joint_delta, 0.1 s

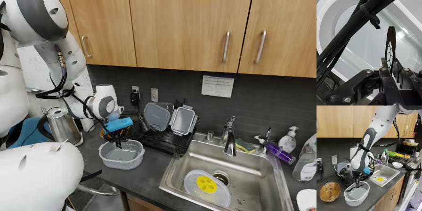R joints 37 24 -15 -137 11 156 -39, 456 158 240, -4 -5 -100, -78 62 0, 14. Camera -53 -329 820, 81 36 -47, 38 -92 -5

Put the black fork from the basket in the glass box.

R479470499462473531425486
